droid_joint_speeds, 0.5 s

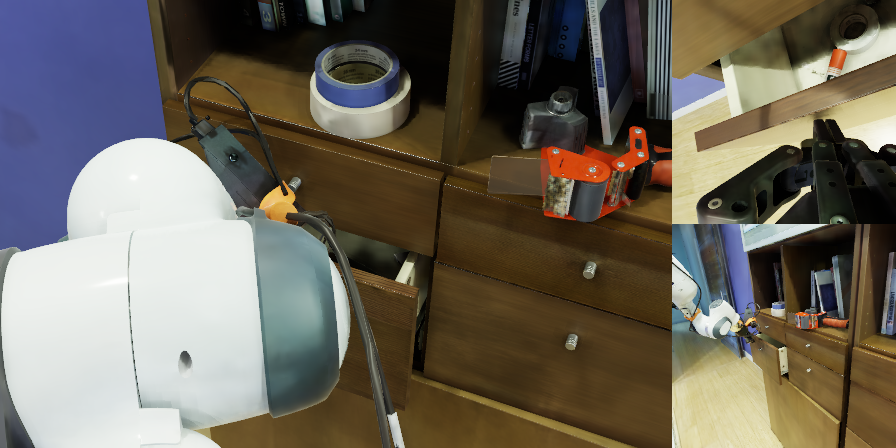R joints 33 12 -6 -138 7 188 -133, 577 276 193, 55 26 -79, -28 -84 -47, 0. Camera -158 -144 1062, 68 24 -70, 34 -94 0

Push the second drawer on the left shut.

[-0.03, 0.10, 0.00, 0.11, -0.01, 0.05, 0.00, 1.00]
